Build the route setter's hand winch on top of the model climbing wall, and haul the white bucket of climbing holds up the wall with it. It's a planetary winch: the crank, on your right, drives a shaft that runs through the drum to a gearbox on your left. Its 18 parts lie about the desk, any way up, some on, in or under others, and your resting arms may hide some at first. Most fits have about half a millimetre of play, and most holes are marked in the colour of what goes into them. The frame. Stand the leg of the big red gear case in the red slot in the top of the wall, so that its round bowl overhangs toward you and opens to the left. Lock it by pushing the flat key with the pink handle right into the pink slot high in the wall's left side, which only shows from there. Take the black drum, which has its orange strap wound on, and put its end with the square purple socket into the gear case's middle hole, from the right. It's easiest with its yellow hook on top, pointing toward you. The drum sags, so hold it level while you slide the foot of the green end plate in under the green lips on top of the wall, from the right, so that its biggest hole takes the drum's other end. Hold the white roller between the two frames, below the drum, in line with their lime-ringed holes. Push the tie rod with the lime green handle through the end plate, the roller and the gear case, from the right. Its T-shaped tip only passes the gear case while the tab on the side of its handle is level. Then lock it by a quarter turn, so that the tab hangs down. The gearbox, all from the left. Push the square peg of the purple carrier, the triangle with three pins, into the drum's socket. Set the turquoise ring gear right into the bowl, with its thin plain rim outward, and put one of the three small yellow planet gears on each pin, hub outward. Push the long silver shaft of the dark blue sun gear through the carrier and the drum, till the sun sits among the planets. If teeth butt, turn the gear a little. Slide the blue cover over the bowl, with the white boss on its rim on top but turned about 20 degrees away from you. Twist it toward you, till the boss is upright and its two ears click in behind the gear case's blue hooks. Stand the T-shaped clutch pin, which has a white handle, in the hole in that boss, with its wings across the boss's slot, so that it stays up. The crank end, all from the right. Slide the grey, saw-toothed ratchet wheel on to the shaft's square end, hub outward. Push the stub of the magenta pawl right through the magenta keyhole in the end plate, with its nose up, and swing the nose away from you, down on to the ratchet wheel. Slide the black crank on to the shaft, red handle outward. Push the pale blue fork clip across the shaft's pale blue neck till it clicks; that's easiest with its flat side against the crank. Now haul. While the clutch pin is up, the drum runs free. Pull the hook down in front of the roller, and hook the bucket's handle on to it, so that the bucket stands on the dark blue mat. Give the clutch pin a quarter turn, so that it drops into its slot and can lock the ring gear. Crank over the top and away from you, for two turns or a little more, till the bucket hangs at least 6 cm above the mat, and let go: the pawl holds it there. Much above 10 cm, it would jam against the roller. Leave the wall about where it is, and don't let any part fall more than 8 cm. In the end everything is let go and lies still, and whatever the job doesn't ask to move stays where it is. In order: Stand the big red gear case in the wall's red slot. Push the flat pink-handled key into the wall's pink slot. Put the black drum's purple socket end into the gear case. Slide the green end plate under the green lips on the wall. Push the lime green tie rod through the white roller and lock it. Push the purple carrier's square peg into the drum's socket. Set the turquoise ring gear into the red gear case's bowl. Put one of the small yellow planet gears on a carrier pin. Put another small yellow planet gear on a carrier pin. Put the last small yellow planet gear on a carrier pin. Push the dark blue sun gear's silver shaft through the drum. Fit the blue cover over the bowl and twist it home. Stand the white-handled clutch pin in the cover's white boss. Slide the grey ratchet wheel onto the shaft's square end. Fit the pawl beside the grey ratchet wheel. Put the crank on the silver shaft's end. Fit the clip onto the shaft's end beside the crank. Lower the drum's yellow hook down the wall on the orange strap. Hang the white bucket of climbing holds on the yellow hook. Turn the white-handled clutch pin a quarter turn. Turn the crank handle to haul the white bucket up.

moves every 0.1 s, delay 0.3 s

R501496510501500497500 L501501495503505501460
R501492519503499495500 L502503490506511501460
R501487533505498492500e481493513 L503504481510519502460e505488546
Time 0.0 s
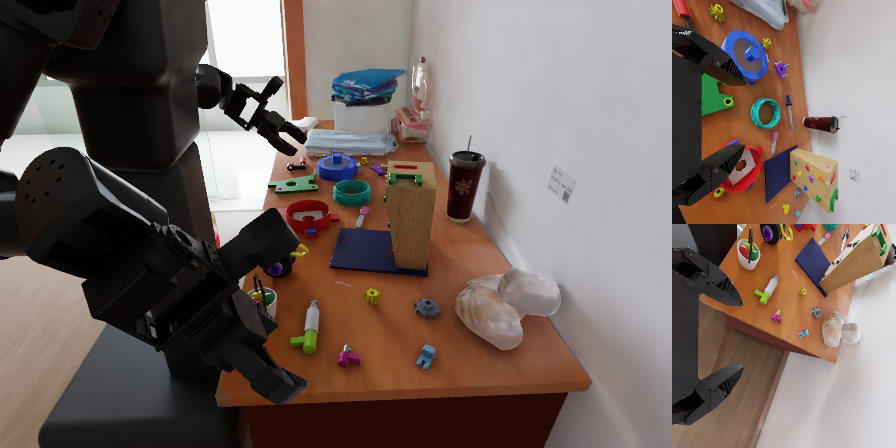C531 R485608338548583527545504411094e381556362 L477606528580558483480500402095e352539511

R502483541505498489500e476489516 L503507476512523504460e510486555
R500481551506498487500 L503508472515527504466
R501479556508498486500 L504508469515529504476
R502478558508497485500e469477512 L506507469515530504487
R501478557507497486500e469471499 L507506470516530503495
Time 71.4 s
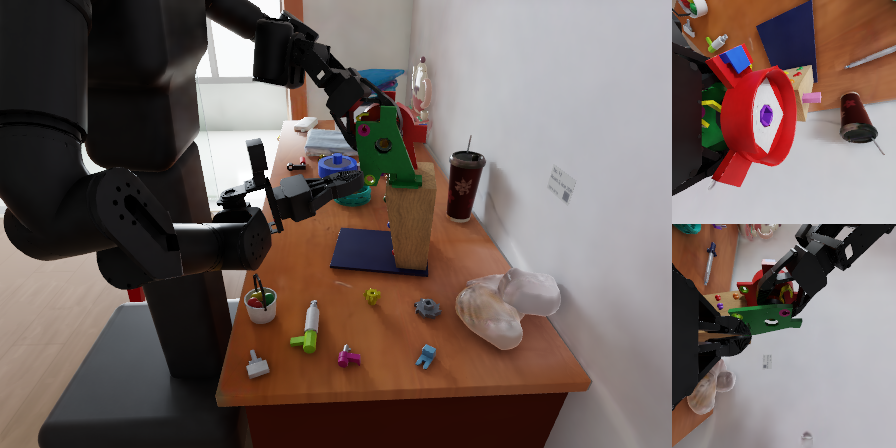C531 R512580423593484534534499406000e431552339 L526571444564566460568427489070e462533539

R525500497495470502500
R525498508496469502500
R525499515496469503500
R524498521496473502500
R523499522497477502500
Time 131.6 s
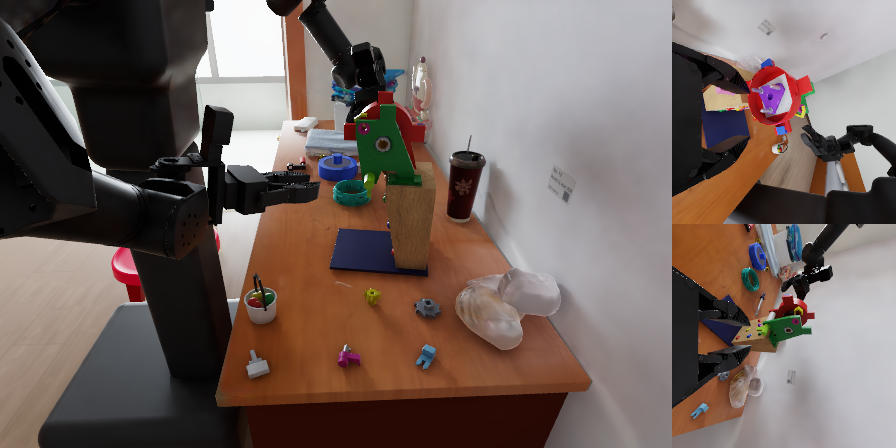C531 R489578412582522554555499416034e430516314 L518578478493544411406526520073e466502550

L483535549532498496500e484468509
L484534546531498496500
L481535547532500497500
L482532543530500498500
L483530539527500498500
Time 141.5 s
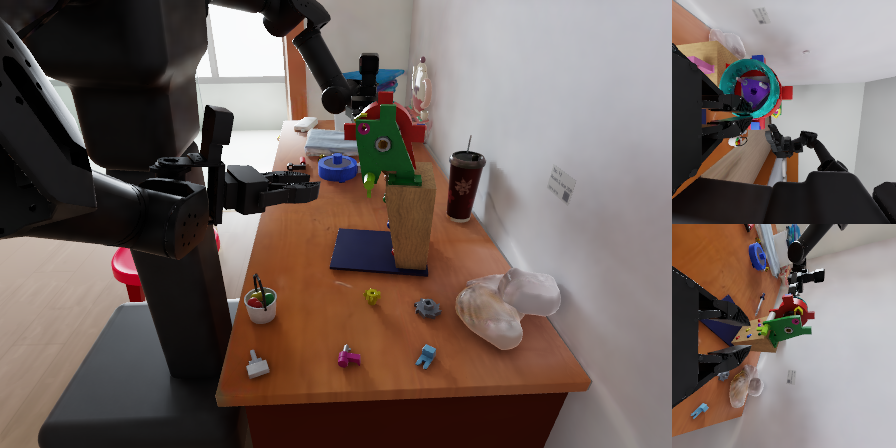C531 R489578412582522554555499416034e430516314 L513568471487502401401501514005e464517548

hold
hold
hold
hold
L500500499500500500514
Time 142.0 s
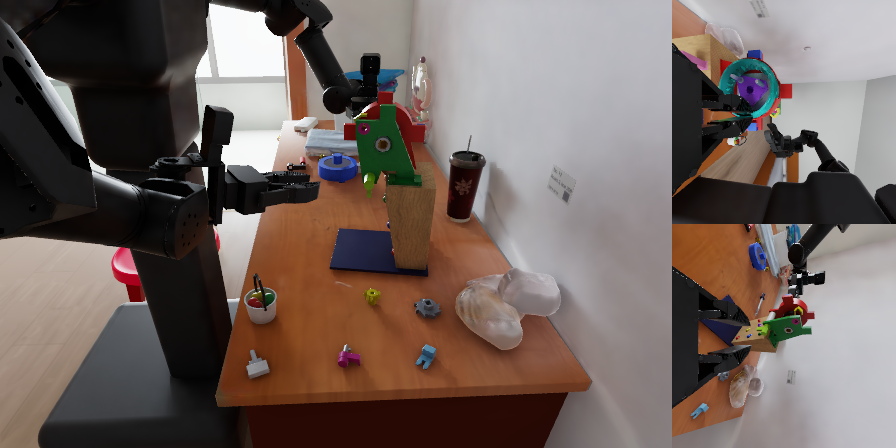C531 R489578412582522554555499416034e430516314 L513568468485502401401500515005e465517547

L500500499500500500508
L500500500500500500506
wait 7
L502500509
L503500518
L504506534505499499500
L503511543511500499500
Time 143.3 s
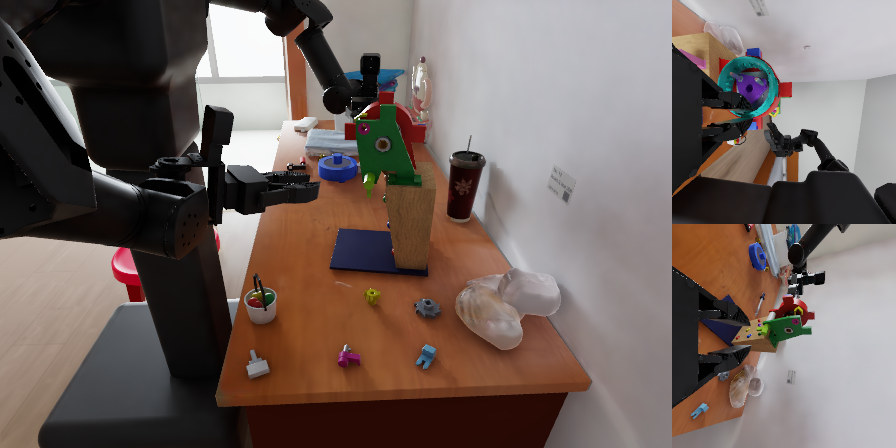C531 R489578412582522554555499416034e430516314 L513568468484502401401500516012e465516547

L504519553521500497500
L505525558529500495500
L506526559533499494500
L506526557534500495500
L504524554533500495500
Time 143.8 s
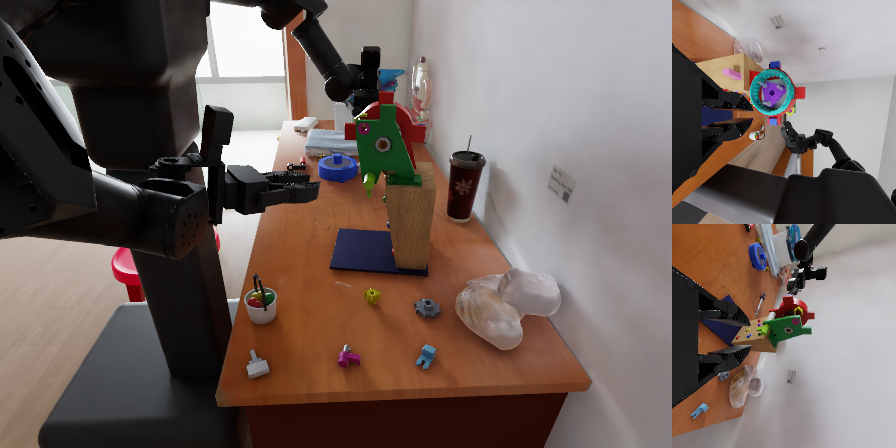C531 R489578412582522554555499416034e430516314 L514574487485523404401500515012e462511552

L504524553533500495500
L503524553533500495500
L503524553533500495500e493469503
L502524552533501496500e496473500
L503523550533500496500
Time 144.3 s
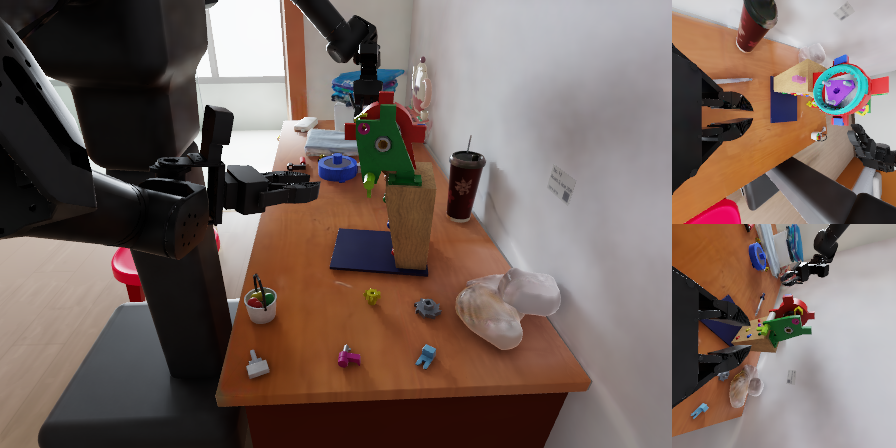C531 R489578412582522554555499416034e430516314 L518591518492580440401501514012e460491556

L501524550533500496500
L500524551533501496500
L498525552533501497500
L498526551533501497500
L496528551534500498500
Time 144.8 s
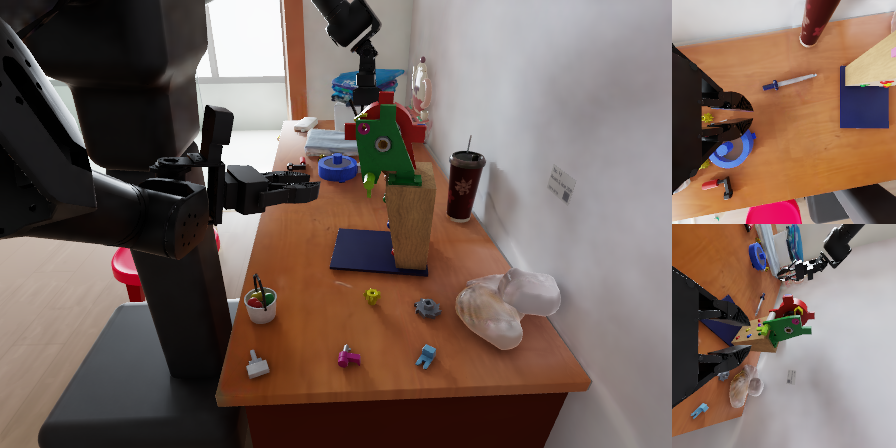C531 R489578412582522554555499416034e430516314 L520602543500600491401501513012e462480552

L495529551534500498500
L496527545530500498500e522546475
L496525540526500498500e515553478
L497519529519500499500
L498514520514500500500
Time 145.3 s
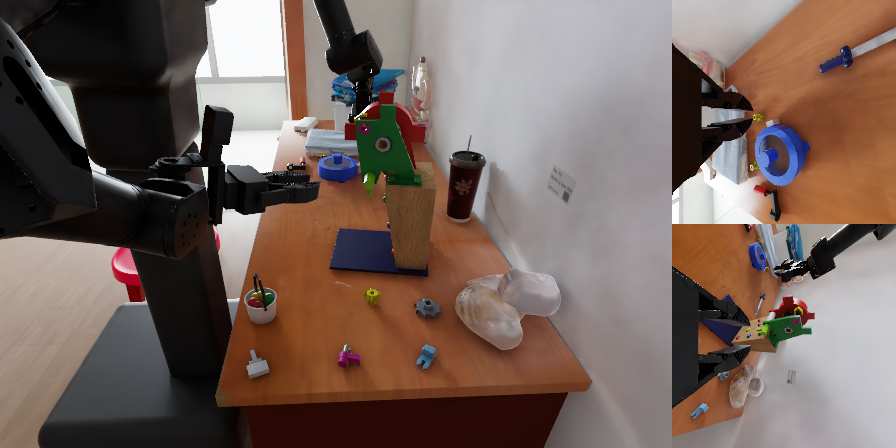C531 R489578412582522554555500416034e430516314 L522614570508586550401502514012e475486537

L499507512507500500500
L497504504
L499500502
L499499502
L499499502
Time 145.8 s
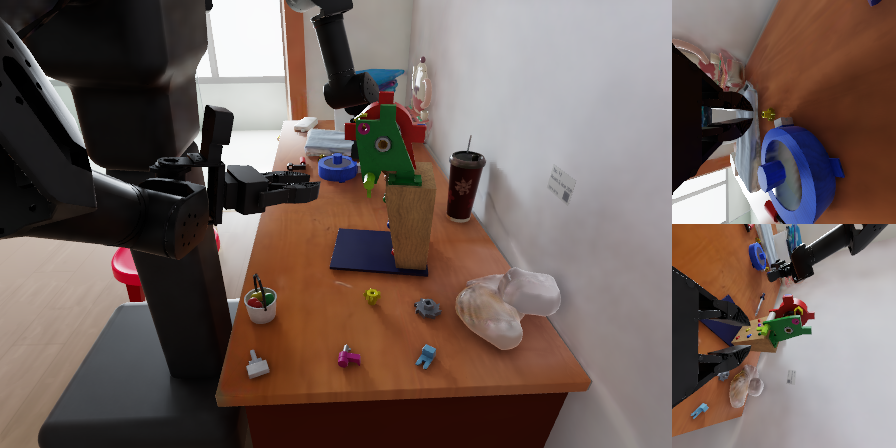C531 R489578412582522554555500416034e430516314 L522621581510571570401500514012e480503530

hold
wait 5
L500507502500498500527
L501513504500496500527
L501519505500495500520
L502521504500495500508
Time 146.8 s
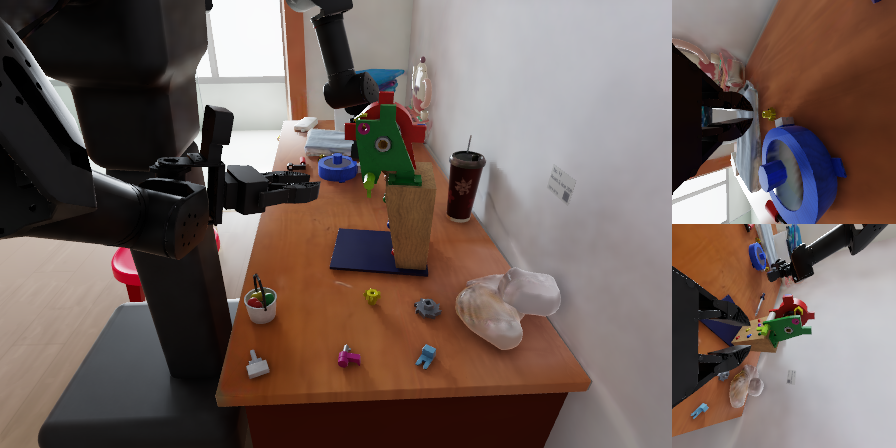C531 R489578412582522554555500416034e430516314 L522621582510570570401500513015e480504530

L502518505500497500500
L502515504
L501513505
L501513504
L501511504
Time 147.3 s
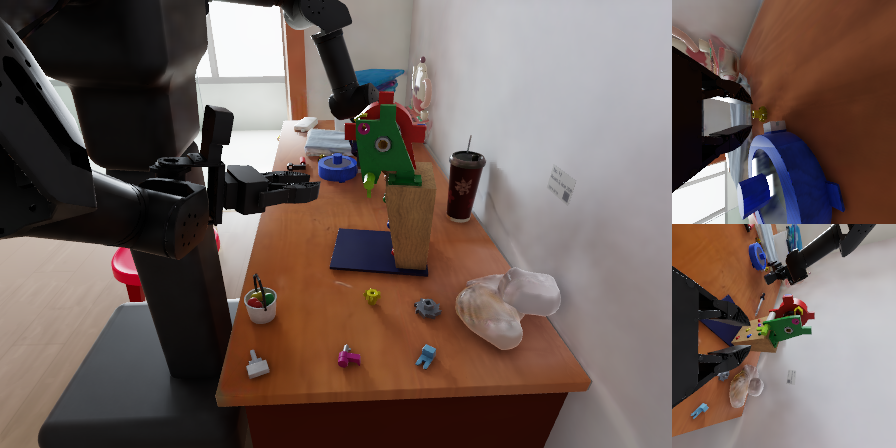C531 R489578412582522554555500416034e430516314 L523629585504570571400500506038e478514528

L502510503
L501507501
L500503498
L501502497
L501501497
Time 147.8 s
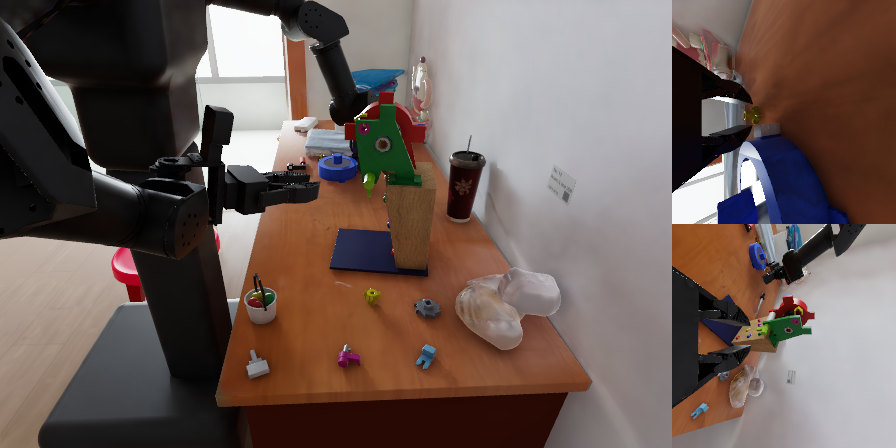C531 R489578412582522554555500416034e430516314 L523634588504570571400500506038e476520527

L501501497
L501501497
L501501498
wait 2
L500500500500499499494
L500500500500499500494
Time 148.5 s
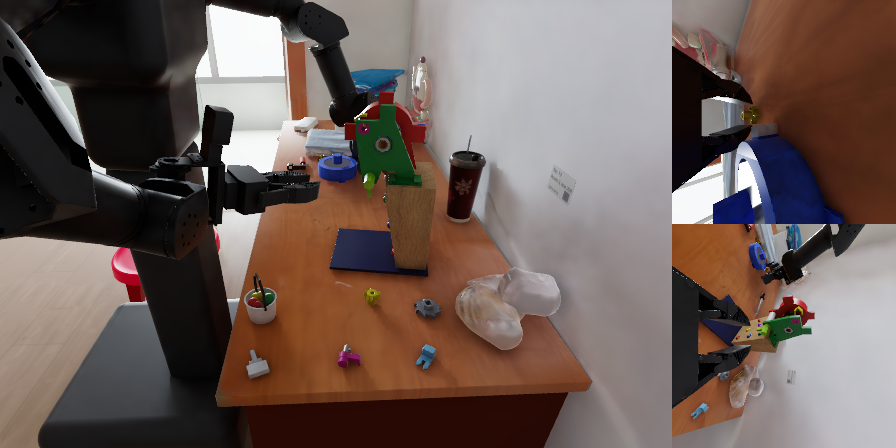C531 R489578412582522554555500416034e430516314 L523634588504570571400500506038e476521527

L500500500500500500487
L500500500500500500487
L500500501500500500487
L500499501500500500487
L500500501500500500487
L500500501500500500489
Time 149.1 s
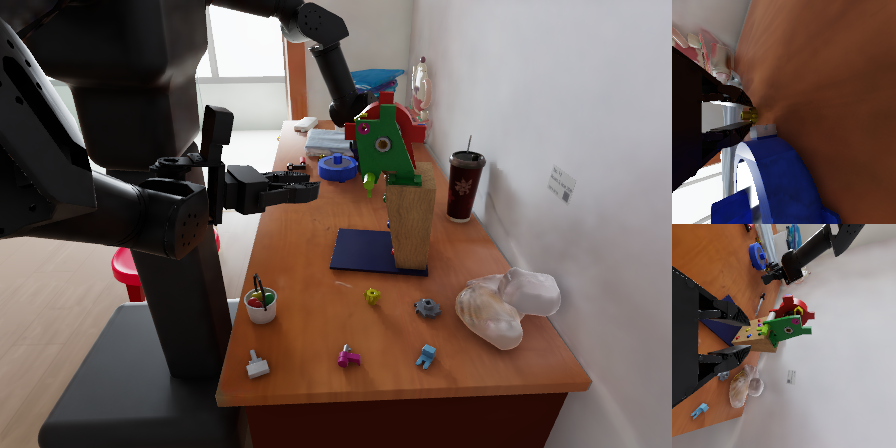C531 R489578412582522554555500416034e430516314 L523634587505570571400500506025e476521527

L500500501500500500494
L499500501500500500494
L499500501500500500494
L500500500500500500504
hold
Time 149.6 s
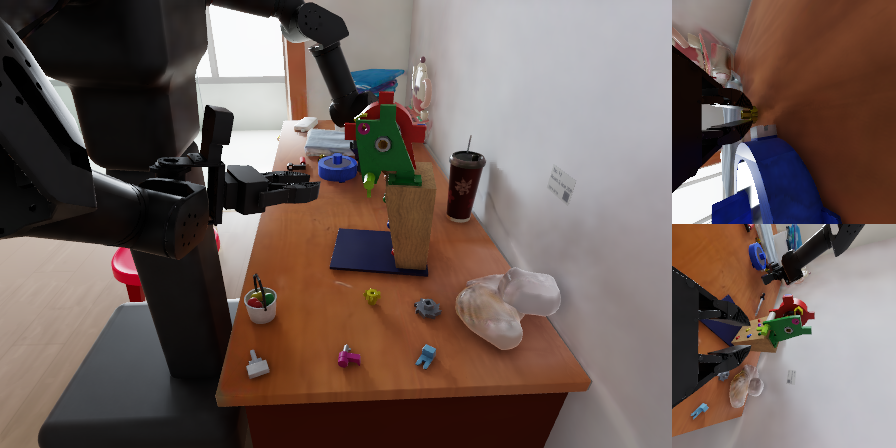C531 R489578412582522554555500416034e430516314 L523634588505570571400500506020e477520528

hold
L500491500
L500482500
L503471493497501499500
L503465484494502498500
L505462467487505496500
L506463453480507495500
L507467444477508494500
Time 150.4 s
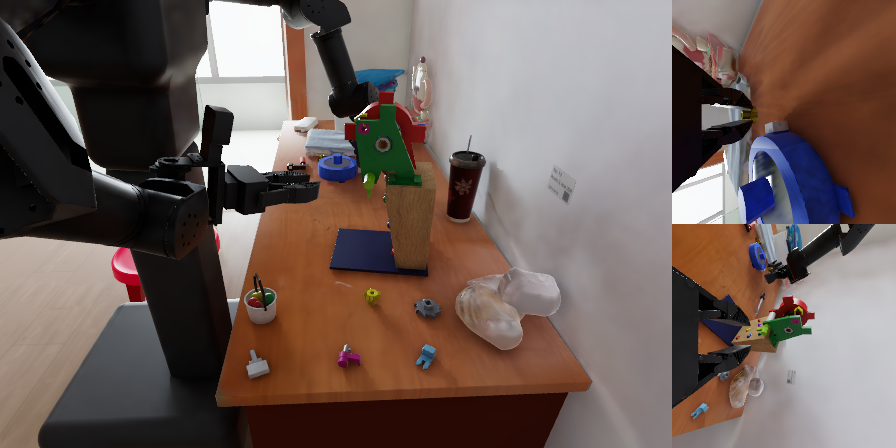C531 R489578412582522554555500416034e430516314 L523625585506573568400501508020e477507532

L507469442477509493500
L506471441476509494500e468464533
L506471442476509494500e465474533
L507471440476509493500
L508471440476509493500
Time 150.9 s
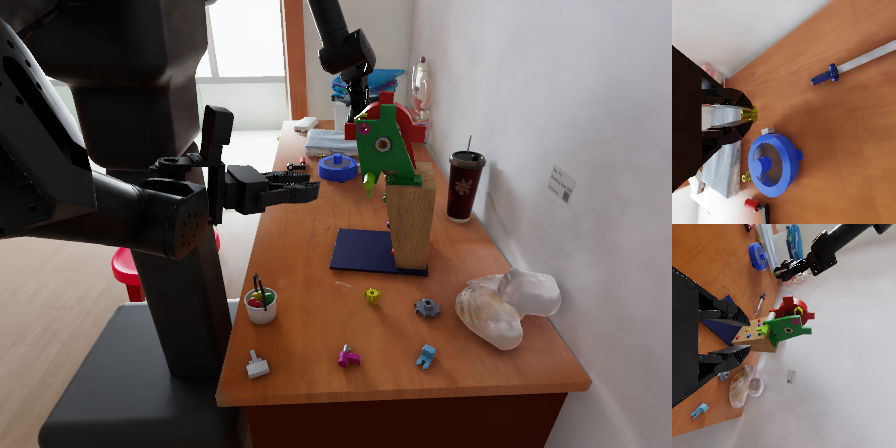C531 R489578412582522554555500416034e430516314 L525611561521590537403515519020e470483544

L506471442476509493500
L506471443476509493500
L506472443476509494500
L507471443477509493500
L508471444477508493500e489518511
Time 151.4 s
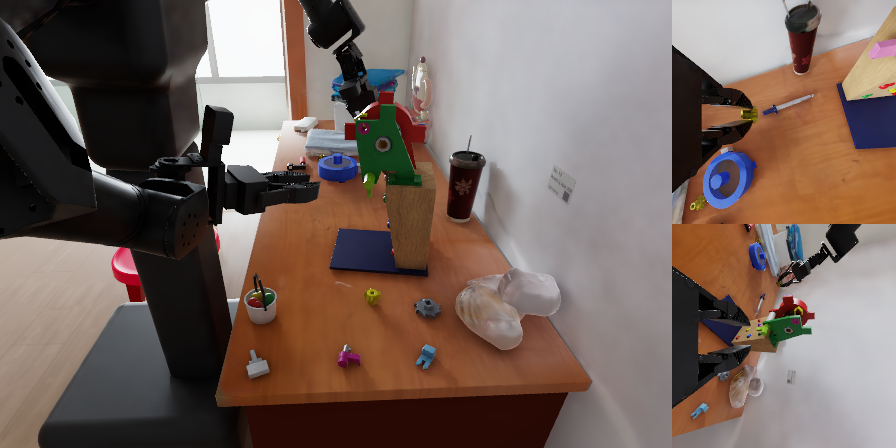C531 R489578412582522554555500416034e430516314 L528596527534593486410537524020e454477558

L506473443476509494500e495521507
L506474444477509494500
L506475444478508494500
L504479449481507495500
L502483455484506496500
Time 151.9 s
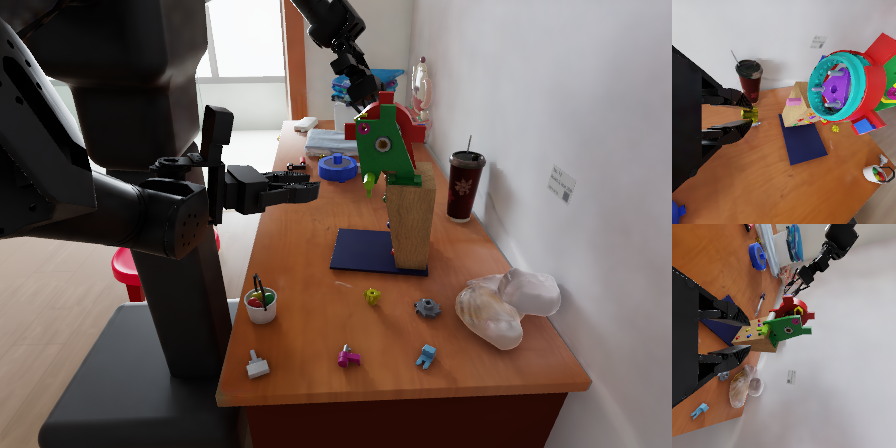C531 R489578412582522554555500416034e430516314 L530583499538575447419555519020e449482562

L501490466490504498500
L499496475495502499500
L500498487
L499499495
L500499498
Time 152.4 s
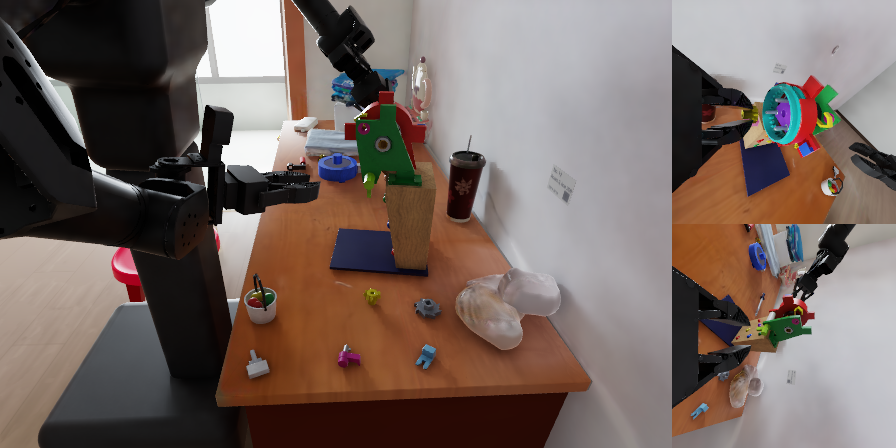C531 R489578412582522554555500416034e430516314 L532574477537555425425565511019e456488559

L501499498
L501499499
L501499499
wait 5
L500499497499500503500
L500499495499499506500
L500499495500500504500
L499500496
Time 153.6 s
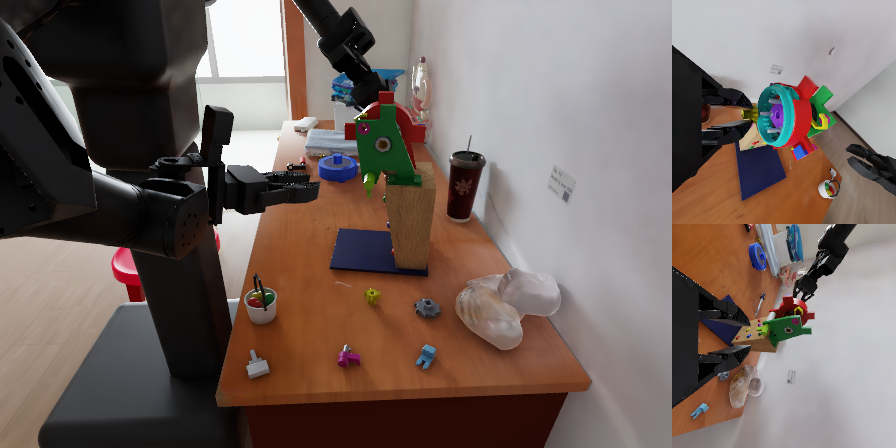C531 R489578412582522554555500416034e430516314 L532574474536554424424564509019e457488558

L499499496
L499499496
L500498496
L500498495
L499498492
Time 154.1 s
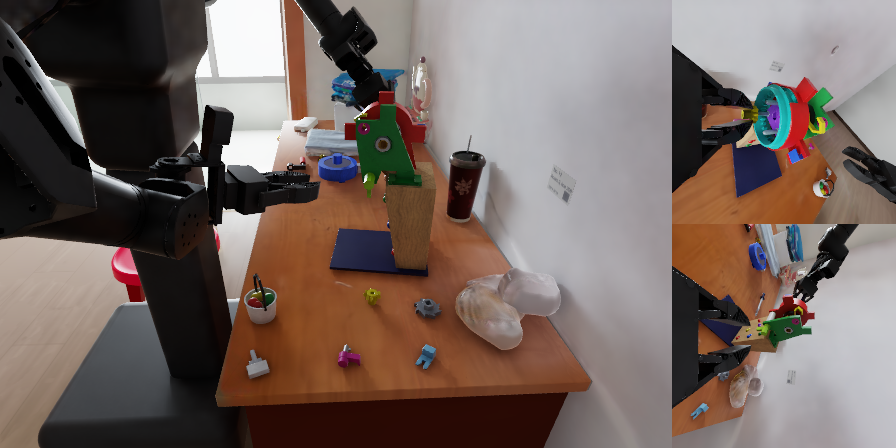C531 R489578412582522554555500416034e430516314 L531574473534555424421561509019e458488557

L498498490
L498498494
L499499498
hold
hold
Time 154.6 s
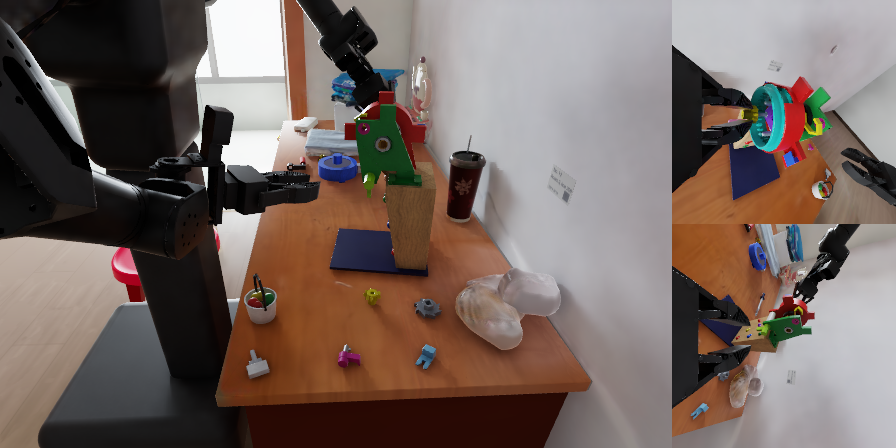C531 R489578412582522554555500416034e430516314 L531574470534555424421561509019e459487556

L500499499500499505500
L500499498501499510500
L500498498501500508500
L500498498501501504500
L499499498500500498500
L500499498499500492500
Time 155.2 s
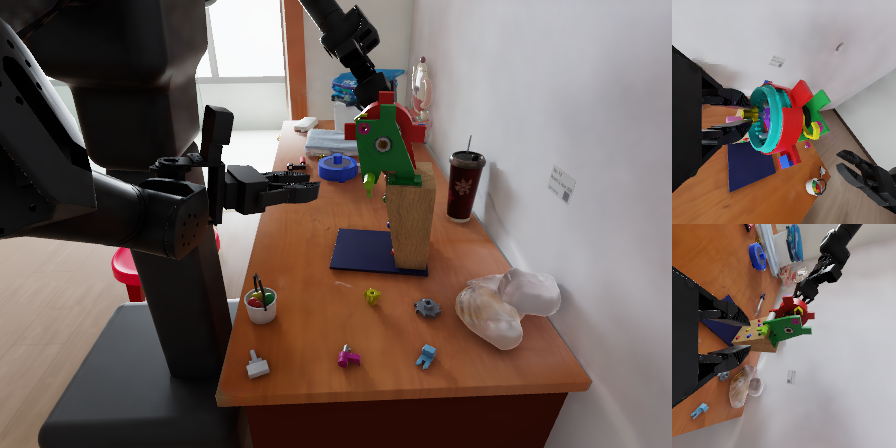C531 R489578412582522554555500416034e430516314 L531574469530558424416554508019e460487556

L498499498498500489500
L497500498498500488500
L496501498498500490500
L497501498499501491500
L498501498500501497500
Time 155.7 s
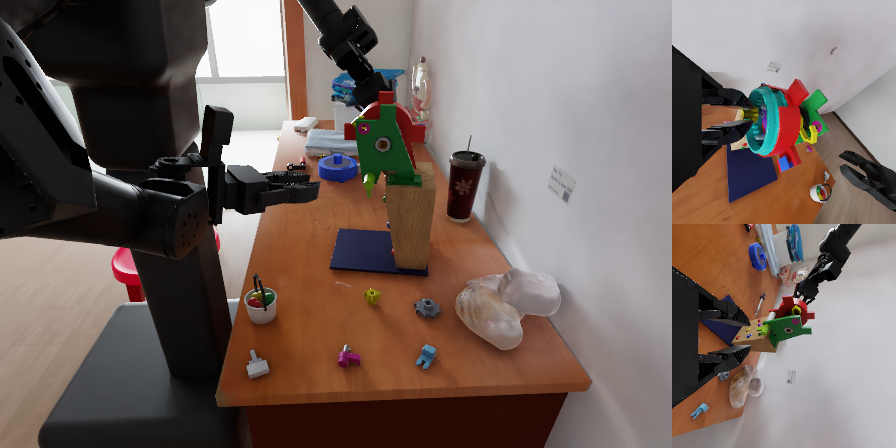C531 R489578412582522554555500416034e430516314 L532573468537553424424565508019e460487556

L498502498500500502500
L498501499501500507500
L498501499502500512500
L499500499501501507500
L499500500
